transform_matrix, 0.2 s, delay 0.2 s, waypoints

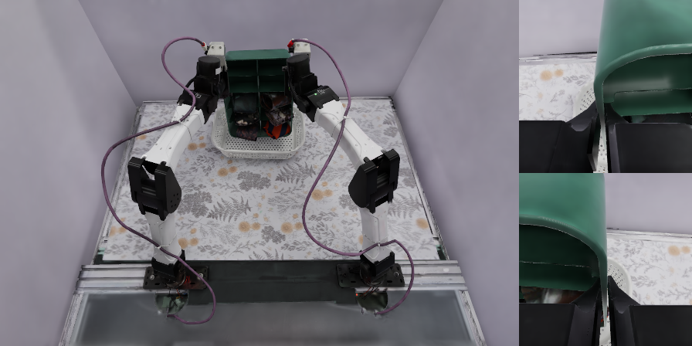R 550 -77 293, 93 5 -35, 6 -100 2, 3. L 555 153 287, 93 -9 -37, -8 -100 4, 3. Camera -191 22 943, 52 1 -85, -1 -100 -2
right matrix: 0.351 0.063 0.934 0.550 0.042 -0.998 0.051 -0.077 0.935 0.021 -0.353 0.293; gripper: 0.003
left matrix: 0.368 -0.082 0.926 0.555 0.004 -0.996 -0.090 0.153 0.930 0.037 -0.367 0.287; gripper: 0.003

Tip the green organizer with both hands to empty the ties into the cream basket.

right matrix: 0.241 0.061 0.969 0.566 0.020 -0.998 0.058 -0.076 0.970 0.006 -0.241 0.321; gripper: 0.000
left matrix: 0.254 -0.091 0.963 0.573 -0.014 -0.996 -0.091 0.154 0.967 0.010 -0.254 0.315; gripper: 0.000
